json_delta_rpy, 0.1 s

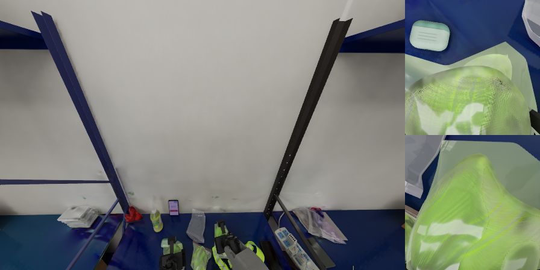R 504 -58 129, 47 13 -87, 25 -97 -1, 62. L 446 225 91, 54 12 -83, 21 -98 0, 88. Base. Camera 146 61 1008, 91 0 -42, 1 -100 0

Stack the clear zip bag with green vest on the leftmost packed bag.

{"right": {"grip": 0.62}, "left": {"position": {"x": 0.6, "y": -0.5, "z": 6.7}, "grip": 1.00}}
